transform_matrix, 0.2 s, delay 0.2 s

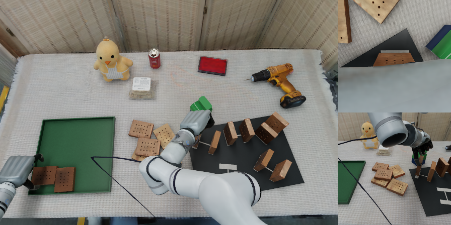R 471 -124 110, 0 0 -100, 93 -37 1, 65, tips -21 85 135, -30 139 150, -37 81 95, -41 87 70, -53 92 57. L 355 457 60, 1 -21 -98, 100 3 0, 82, tips 0 76 138, 12 148 148, 23 82 97, 37 84 82, 59 86 88. Camera 197 -27 902, 41 1 -91, -3 -100 -2
right matrix: 0.369 0.930 0.004 0.471 0.930 -0.369 -0.004 -0.124 -0.003 0.006 -1.000 0.110; gripper: 0.065; thumb: -0.021 0.085 0.135; index: -0.030 0.139 0.150; middle: -0.037 0.081 0.095; ring: -0.041 0.087 0.070; little: -0.053 0.092 0.057
left matrix: -0.027 1.000 0.009 0.355 0.978 0.028 -0.209 0.457 -0.209 0.003 -0.978 0.060; gripper: 0.082; thumb: 0.000 0.076 0.138; index: 0.012 0.148 0.148; middle: 0.023 0.082 0.097; ring: 0.037 0.084 0.082; little: 0.059 0.086 0.088

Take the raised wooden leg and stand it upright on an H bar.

right matrix: 0.366 0.930 0.006 0.473 0.930 -0.366 -0.012 -0.126 -0.009 0.011 -1.000 0.109; gripper: 0.020
left matrix: -0.031 1.000 0.004 0.351 0.978 0.031 -0.208 0.458 -0.208 -0.002 -0.978 0.058; gripper: 0.088; thumb: 0.000 0.077 0.138
